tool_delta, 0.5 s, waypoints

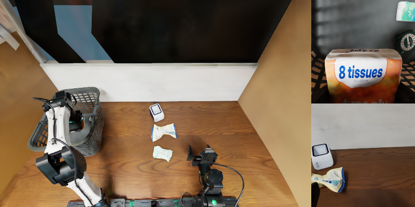R 244 678 288, -1 6 100, 100 1 1, 98. L -433 623 388, -19 96 19, -27 -24 93, 52. Camera 871, 1 74 67, 100 -1 0

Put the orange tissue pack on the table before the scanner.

R500500500500500500501 L461464389476502516494
